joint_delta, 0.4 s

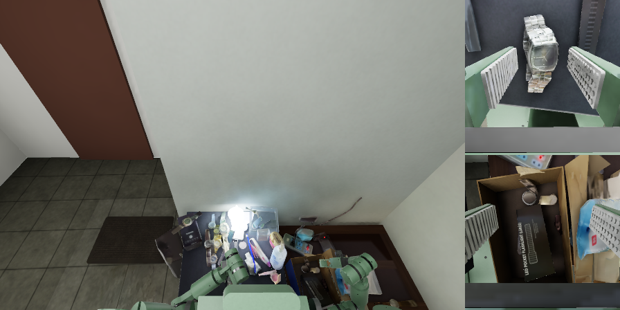R joints 122 -85 72 133 15 -145 -150, 316 -438 146, 29 -1 -96, -1 -100 1, 85. L joints -97 -120 156 -92 6 122 -72, 279 56 29, -1 0 -100, 10 -99 0, 52. Camera -54 68 1280, 71 -1 -71, 0 -100 2

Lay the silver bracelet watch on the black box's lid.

L503506501507500487502501
